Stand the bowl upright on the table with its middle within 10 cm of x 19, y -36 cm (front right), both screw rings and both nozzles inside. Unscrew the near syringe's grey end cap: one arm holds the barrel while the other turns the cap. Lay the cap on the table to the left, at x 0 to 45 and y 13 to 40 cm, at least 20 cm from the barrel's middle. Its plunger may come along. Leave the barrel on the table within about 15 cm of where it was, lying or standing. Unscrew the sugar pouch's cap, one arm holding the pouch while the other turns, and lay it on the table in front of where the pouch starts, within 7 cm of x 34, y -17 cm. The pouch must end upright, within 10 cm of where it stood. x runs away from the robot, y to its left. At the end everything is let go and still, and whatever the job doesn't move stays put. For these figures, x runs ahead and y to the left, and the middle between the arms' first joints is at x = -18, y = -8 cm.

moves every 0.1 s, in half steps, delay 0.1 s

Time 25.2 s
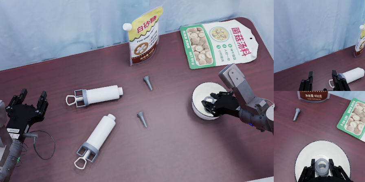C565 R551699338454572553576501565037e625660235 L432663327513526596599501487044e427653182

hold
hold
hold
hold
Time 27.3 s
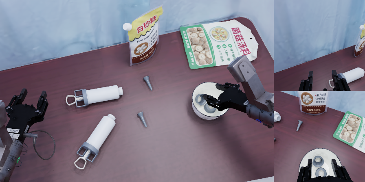C565 R551686338452567557576500565044e625659235 L432663327513526596599501487044e427653182

R439512523498508500495
R430512525498508501500
R428510528500508502500
R428512526498510500500
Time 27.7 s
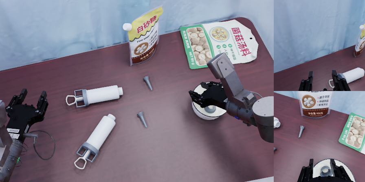C565 R540689342456568559580500560039e614667241 L432663327513526596599501487044e427653182

R429512524498510500500
R426512526498508501500e430522537
R429514524498508501500e432516535
R430514525498508500500
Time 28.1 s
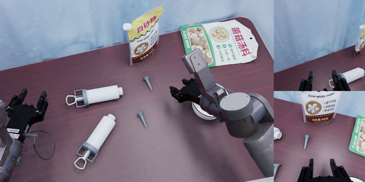C565 R526692347461569561584500554039e599673247 L432663327513526596599501487044e427653182

R456508514
R462506514498504500500
R465508517499506498500
R458510513498504500500
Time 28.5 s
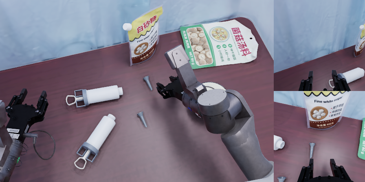C565 R517694350464570562587500550039e589674250 L432663327513526596599501487044e427653182

R471506510e483500519
R477506509500504500500e491498521
R483504510
R484506508
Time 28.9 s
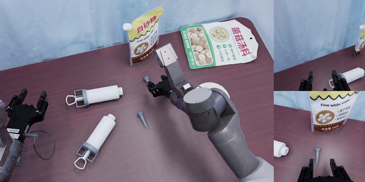C565 R511696352465570562588501548039e583674253 L432663327513526596599501487044e427653182

R484504507498502500500
R486504507
R484502507500502500500e499498520
R488504507e505496524
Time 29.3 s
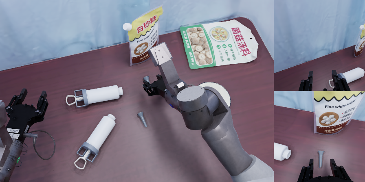C565 R507696353466571562589502546039e581674255 L432663327513526596599501487044e427653182

R494502507
R499502504
hold
hold
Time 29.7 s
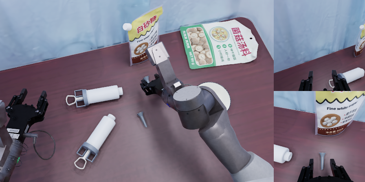C565 R507696354466570562589501546039e581674257 L432663327513526596599501487044e427653182

hold
R500518508499502498500
R499532512499504498500
R497540514
R496542516500504498500e511496521
R498542516e512496526
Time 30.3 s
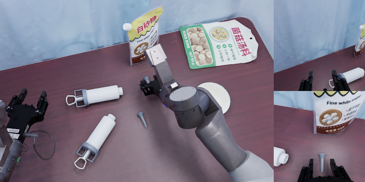C565 R506703356468571563590501544039e581674258 L432663327513526596599501487044e427653182

R500542516499502496500
R500524508499502498462
R500508502500500500462
R498498501500500500475
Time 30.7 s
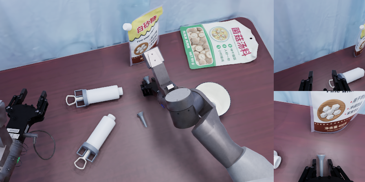C565 R506709358470571563590500543007e582673261 L432663327513526596599501487044e427653182

R500500500500500500494
R500500500500500500494
R500500500500500500494
R511462496500506500494
R521424490502512500494
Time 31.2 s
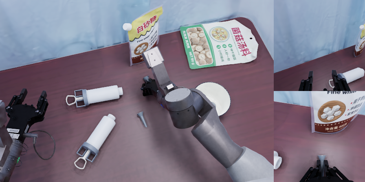C565 R506708358471572563591499542008e582673260 L432663327513526596599501487044e427653182

R532406487503518503494
R544418478503520503494e492504473
R551444475503518505494e514504477
R555464476504514501494
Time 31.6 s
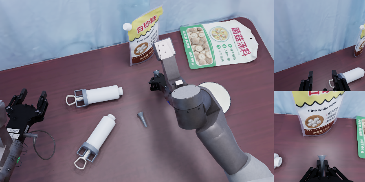C565 R514692355479571568595499531008e578674255 L432663327513526596599501487044e427653182

R559484475502514500494
R560490473501516502494
R564494472500516500494e539500472
R564494472500516500494e547498476
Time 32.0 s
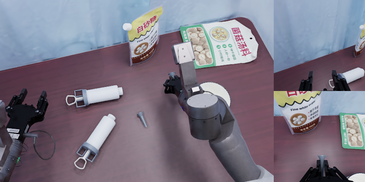C565 R526688350486569571598499520008e582675248 L432663327513526596599501487044e427653182

R563490476502514499494
R560492473502514500494
R562498473501514502494
R564504472500514500494
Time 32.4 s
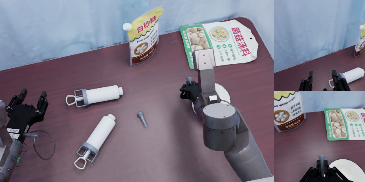C565 R538687345493568573599499510008e589674242 L432663327513526596599501487044e427653182

R557524476498512500494
R546540480496510501494
R532554485494506499494
R521560489492502498494
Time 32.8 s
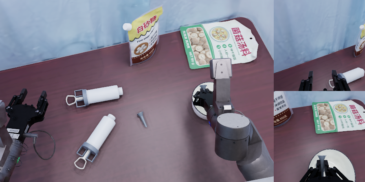C565 R547692341498569572600500503008e595673235 L432663327513526596599501487044e427653182

R512540494494500499522
R509516498498500500522
R502502500500500500517
hold
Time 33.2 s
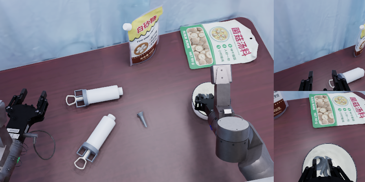C565 R549698340498571570600500503028e598672233 L432663327513526596599501487044e427653182

hold
hold
hold
R502476500504502499500
R500450500508500500500
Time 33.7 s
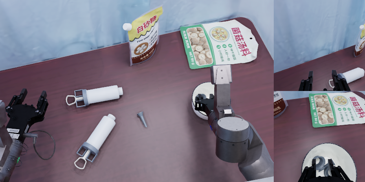C565 R550697340500571570600499502028e598672233 L432663327513526596599501487044e427653182

R496434501510500502500
R496434501510500502500
R494458501508498502500
R496484501
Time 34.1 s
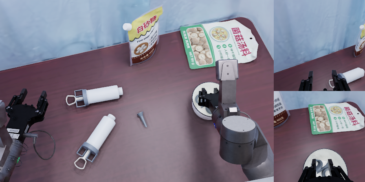C565 R550687340499567574600499502028e597672233 L432663327513526596599501487044e427653182

hold
hold
hold
hold
R479502491498494500511
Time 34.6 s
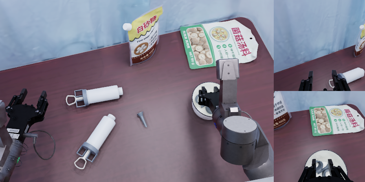C565 R550686340499566575600499503028e597672233 L432663327513526596599501487044e427653182

R459508484498490500511
R443512480498486501507
R437516479498482500500
R435516479498482500500
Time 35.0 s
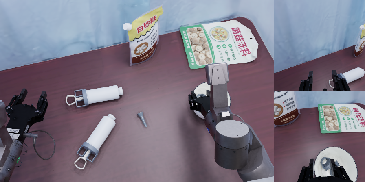C565 R541687337493567574599499510038e597672234 L432663327513526596599501487044e427653182

R437516479498482500500
R437514479496482499500
R438514477496482499500
R435514479498482500500
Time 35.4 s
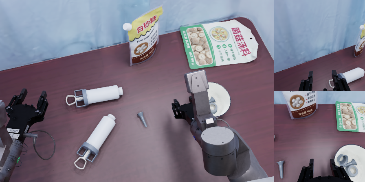C565 R529690332484569571597499523038e596673236 L432663327513526596599501487044e427653182

R435516479498482500500
R435516479498482500500
R437514479498482500500
R462508487498488500500
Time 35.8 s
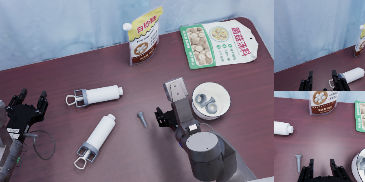C565 R516694328475570567594500535038e594673239 L432663327513526596599501487044e427653182

R467506490498490500500
R466508488498490500500
R462510487498490500500e500500527
R473506492500492500500e504500528
